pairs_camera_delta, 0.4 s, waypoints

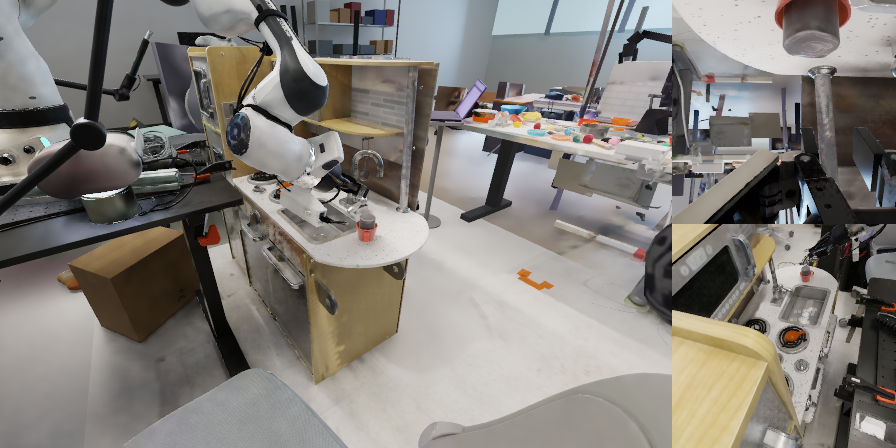R 57 -81 754, 63 21 75, -66 -37 66, 29. Camera 447, 0 -87 -49

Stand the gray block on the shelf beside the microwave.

position x=-31 y=+26 z=-27 rotation rx=-3.6 ry=-2.8 rz=+3.7 grip=+50
